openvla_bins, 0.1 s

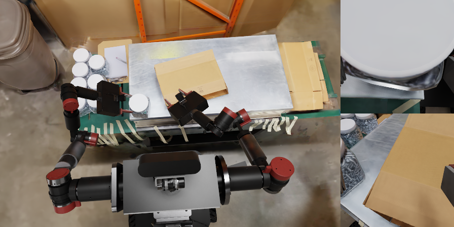R 17 -75 1027, -49 -47 73, 80 -57 17, 70. L -193 -46 1093, 68 16 72, 9 95 -30, 70. Camera 1303, 0 -30 -96

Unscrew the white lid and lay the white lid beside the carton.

128 128 128 128 128 128 255 122 129 126 128 129 124 255
